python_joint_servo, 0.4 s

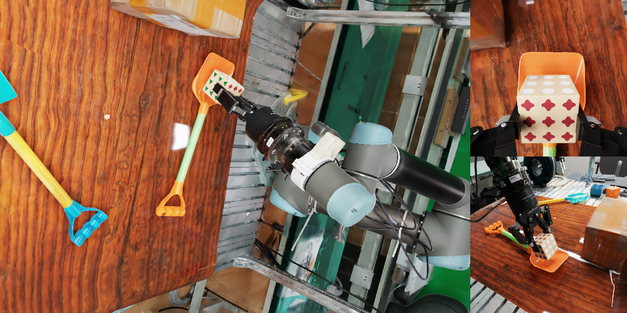R joints -11 -100 124 -115 -115 86, 376 -105 79, -4 -41 -91, -99 11 0, 56. Camera 1072 -87 652, -80 13 -59, -60 -19 77
arm.servo_j([-0.199, -1.752, 2.160, -2.003, -2.003, 1.505])
arm.gripper.move(0.056)

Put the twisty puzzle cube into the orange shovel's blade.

arm.servo_j([-0.202, -1.723, 2.208, -2.079, -2.003, 1.503])
arm.gripper.move(0.016)
